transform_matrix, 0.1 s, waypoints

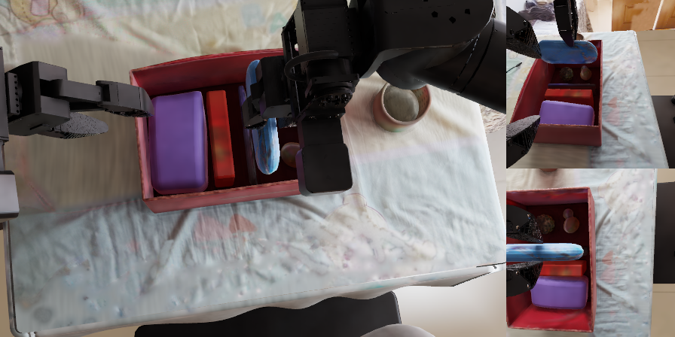R 414 -29 202, 0 18 -98, 3 98 18, 25. L 430 142 248, -1 -59 -81, 2 81 -59, 75. Camera 200 24 1014, 19 -3 -98, -14 -99 0
right matrix: -1.000 0.026 0.003 0.414 0.026 0.984 0.179 -0.029 0.002 0.179 -0.984 0.202; gripper: 0.025
left matrix: -1.000 0.020 -0.015 0.430 0.025 0.806 -0.592 0.142 0.000 -0.592 -0.806 0.248; gripper: 0.075

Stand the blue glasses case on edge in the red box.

right matrix: -1.000 0.027 0.005 0.420 0.027 1.000 0.017 -0.031 -0.004 0.017 -1.000 0.157; gripper: 0.012
left matrix: -1.000 0.022 -0.013 0.424 0.025 0.853 -0.521 0.196 -0.001 -0.522 -0.853 0.250; gripper: 0.077
